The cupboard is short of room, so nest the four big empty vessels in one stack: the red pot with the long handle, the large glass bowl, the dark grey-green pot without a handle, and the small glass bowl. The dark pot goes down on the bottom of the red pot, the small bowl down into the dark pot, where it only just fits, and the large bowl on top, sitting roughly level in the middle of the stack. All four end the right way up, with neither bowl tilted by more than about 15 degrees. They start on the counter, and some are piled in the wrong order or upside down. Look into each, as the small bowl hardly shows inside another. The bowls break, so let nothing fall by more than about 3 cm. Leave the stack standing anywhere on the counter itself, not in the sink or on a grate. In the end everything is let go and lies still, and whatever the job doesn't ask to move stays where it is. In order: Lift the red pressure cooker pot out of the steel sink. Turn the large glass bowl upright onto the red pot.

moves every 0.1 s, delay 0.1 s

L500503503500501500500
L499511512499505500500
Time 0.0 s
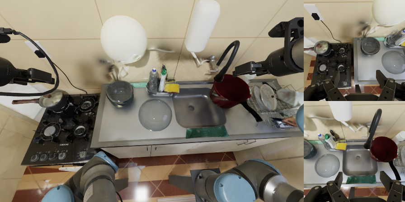C559 R591582329500587550600498504087 L405584317498588547600499505088

L500525526498511501500
L503540540497518501500
L511556550497523502500
L521570556496527502500
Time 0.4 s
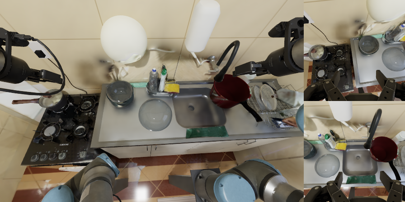C559 R591582329500587550600498504087 L406597330506590544599501486088

L535584558496530503500
L548595554495533503500
L563605544496535503500
L575610531496535502500
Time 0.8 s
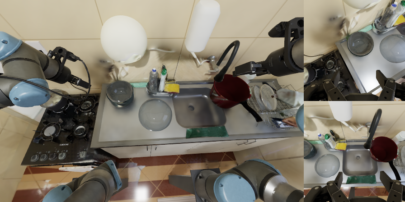C559 R591582329500587550600498504087 L423631350519592534585502447088

L583612515496535502500
L586609500496534503500
L583603485497533503500
L577593474498530502500
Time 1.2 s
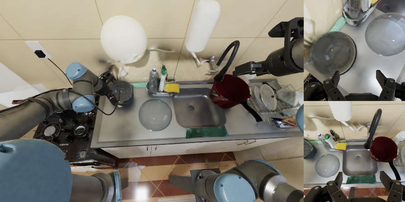C559 R591582329500587550600498504087 L454671351527594519554502416088

L566580467498527501500
L554564466498522501500
L539547471498517501500
L524528481499510501500
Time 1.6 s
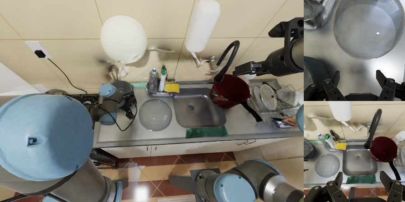C559 R591582329500587550600498504087 L475696339530595508527500404088

L510512491500504501500
L502503498
hold
hold
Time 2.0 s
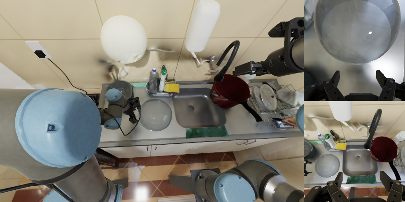C559 R591582329500587550600498504087 L477699337530595507524500403088

hold
L501506501
L502511501
L503515501
L503515501
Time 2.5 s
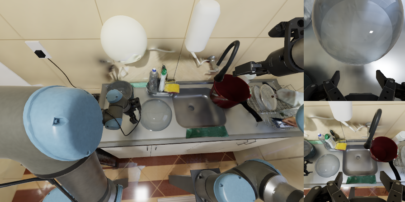C559 R591582329500587550600498504087 L478702337530595507524500403088

L503515501
L503515501
L504515501
L505514501
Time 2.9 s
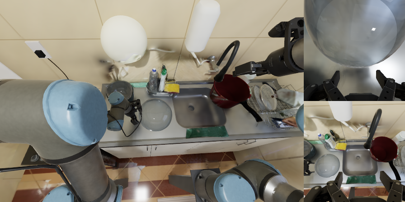C559 R591582329500587550600498504087 L479707338530595507524500403088

L508510501
L511505500
L514502500
L514501500
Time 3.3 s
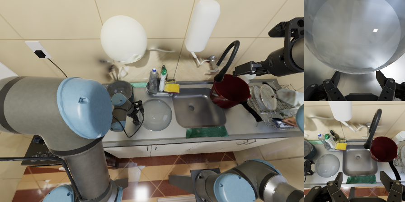C559 R591582329500587550600498504087 L482710338530595507524500403088

L515501500
L514500499
L515500499
L514500499
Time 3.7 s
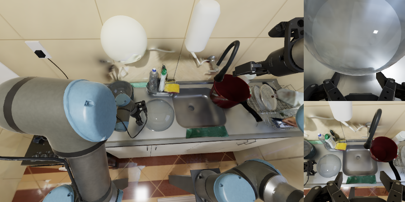C559 R591582329500587550600498504087 L487710337530595507524500403088

L515501499
L515500499
L515500500
L515500500
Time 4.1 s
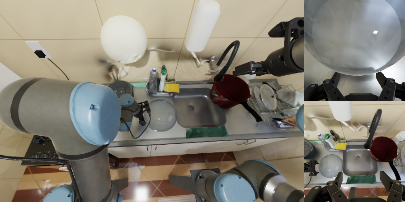C559 R591582329500587550600498504087 L493710337530595507524500403088

L514501499
L514501499
L509500499
L509500499
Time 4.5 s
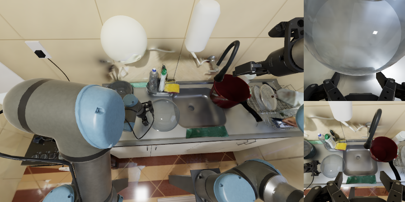C559 R591582329500587550600498504087 L497710337530595507524500403088

L509500499
L510500499
L509501500
L508501499
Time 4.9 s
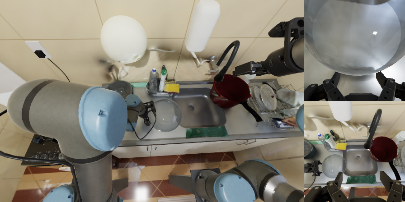C559 R591582329500587550600498504087 L500710337530595507524500403088

L508501499
L506500499
L502495499
L498490498
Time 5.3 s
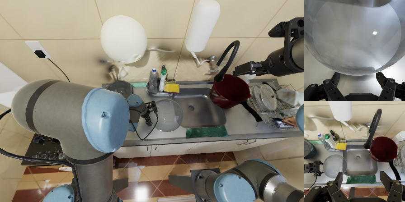C559 R591582329500587550600498504087 L503710337529595507524500403088

L495486498
L494486499
L496491499
L498495500
